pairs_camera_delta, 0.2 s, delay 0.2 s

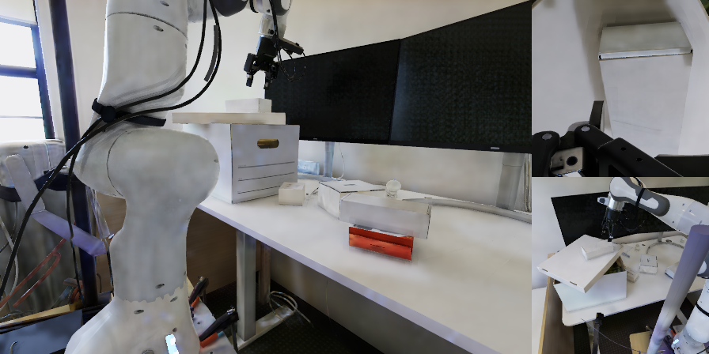R -31 -325 941, -26 88 38, -66 13 -74, 88. Camera 253, 0 -98 -19

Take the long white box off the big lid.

position x=-3 y=+1 z=+16 rotation rx=+0.9 ry=-3.5 rz=-0.9
